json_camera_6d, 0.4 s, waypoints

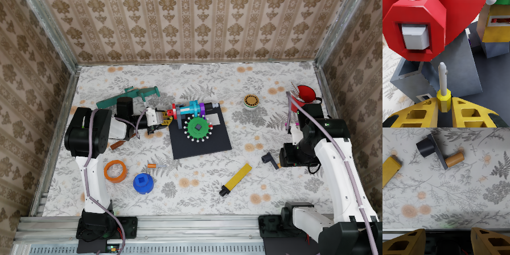R 321 110 850, 1 42 91, 100 -2 -1, 39. L -90 -34 1079, 93 -12 34, 18 97 -16, 10. Camera 965, -2 -50 -87
{"right": {"position": [0.321, 0.110, 0.850], "rotation": [-0.016, -0.906, 0.423, 1.000, -0.021, -0.005], "gripper": 0.039}, "left": {"position": [-0.090, -0.034, 1.079], "rotation": [0.315, -0.214, -0.925, 0.181, 0.970, -0.162], "gripper": 0.010}}

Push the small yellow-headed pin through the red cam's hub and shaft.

{"right": {"position": [0.321, 0.110, 0.850], "rotation": [-0.001, -0.906, 0.423, 1.000, -0.009, -0.017], "gripper": 0.039}, "left": {"position": [-0.088, -0.045, 1.075], "rotation": [0.309, -0.174, -0.935, 0.188, 0.975, -0.119], "gripper": 0.000}}
